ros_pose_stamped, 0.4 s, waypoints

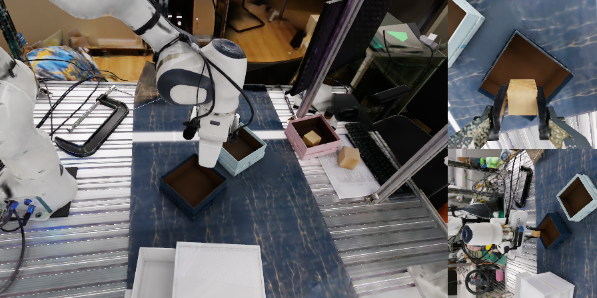R 445 -37 180, -1 -1 -100, -27 -96 1, 29. Camera 317 -508 773, 22 63 -74, 97 -17 15
pose: {position: {x: 0.4452, y: -0.0375, z: 0.1800}, orientation: {x: 0.990, y: -0.138, z: -0.005, w: 0.005}}
gripper: {position: 0.0291}

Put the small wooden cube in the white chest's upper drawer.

pose: {position: {x: 0.3334, y: -0.1608, z: 0.2273}, orientation: {x: 0.997, y: -0.078, z: 0.001, w: 0.001}}
gripper: {position: 0.0230}
